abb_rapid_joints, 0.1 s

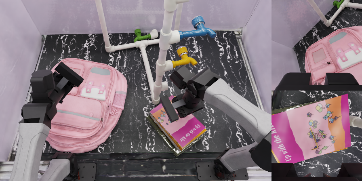R joints 38 81 73 -76 3 -75, 223 -195 156, 13 3 -99, 91 39 13, 26. L joints -1 49 54 -38 0 43, 274 330 233, 84 -2 -54, -39 -72 -57, 2. Camera -175 17 953, 51 2 -86, 0 -100 -3
T_ROB_R: MoveAbsJ [38.5,80.6,72.9,-75.7,3.3,-74.9], vmax, fine, tool0;
T_ROB_R: g_MoveTo 25.6;
T_ROB_L: MoveAbsJ [-1.2,49.0,53.9,-37.8,0.4,43.1], vmax, fine, tool0;
T_ROB_L: g_MoveTo 2.2;

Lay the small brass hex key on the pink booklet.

T_ROB_R: MoveAbsJ [21.5,74.3,70.5,-73.7,0.0,-75.3], vmax, fine, tool0;
T_ROB_R: g_MoveTo 29.5;
T_ROB_L: g_MoveTo 2.0;
